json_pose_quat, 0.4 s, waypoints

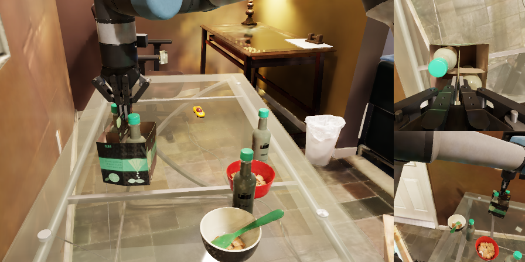R 694 -140 207, 1 0 -100, -95 -30 -1, 3. Camera 295 433 497, 33 -83 -45, -93 -37 0
{"arm": {"position": [0.694, -0.140, 0.207], "rotation": [0.002, -0.806, 0.592, -0.003], "gripper": 0.003}}

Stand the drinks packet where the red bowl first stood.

{"arm": {"position": [0.711, -0.042, 0.193], "rotation": [0.001, -0.806, 0.592, 0.000], "gripper": 0.000}}
